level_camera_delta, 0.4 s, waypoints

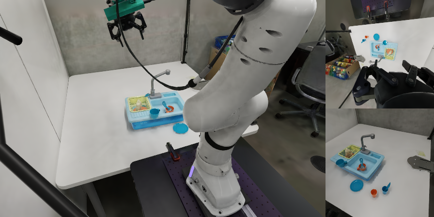R -128 237 796, 21 95 21, -93 27 -27, 88. Camera 796, 0 59 80, 100 0 0

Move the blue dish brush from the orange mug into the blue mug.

R519536522499490504500
